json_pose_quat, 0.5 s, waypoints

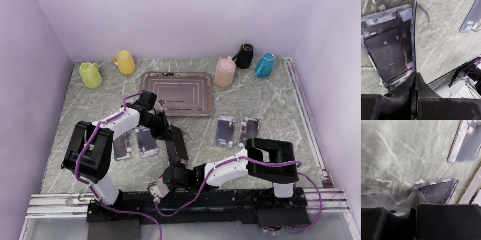R 155 87 20, 49 52 -70, 60 39 70, 0. L 258 74 70, 8 -59 -80, 13 -79 59, 2. Camera -187 61 965, 51 -2 -86, -7 -100 -2
{"right": {"position": [0.155, 0.087, 0.020], "rotation": [0.111, 0.411, 0.826, 0.369], "gripper": 0.000}, "left": {"position": [0.258, 0.074, 0.070], "rotation": [0.312, 0.947, 0.074, 0.019], "gripper": 0.002}}

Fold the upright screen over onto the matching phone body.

{"right": {"position": [0.153, 0.086, 0.018], "rotation": [0.109, 0.410, 0.829, 0.364]}, "left": {"position": [0.261, 0.087, 0.075], "rotation": [0.434, 0.899, 0.049, 0.046], "gripper": 0.000}}
